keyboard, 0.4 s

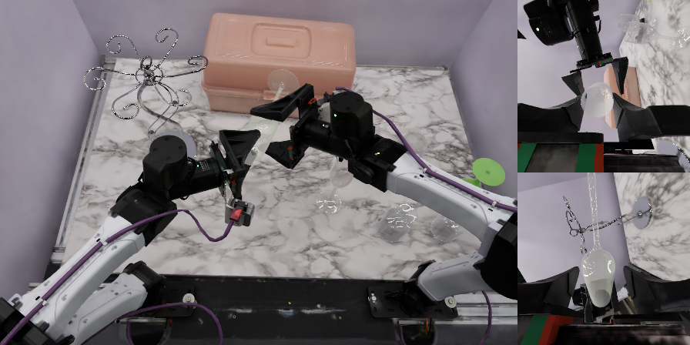R 31 641 460, -78 30 55, 19 95 -25, 90. L 13 628 406, 92 11 37, -5 99 -16, 52. Camera 936, 3 87 49, 100 -3 0

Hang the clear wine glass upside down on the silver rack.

R> d1 f1 x71 L> r1 x41
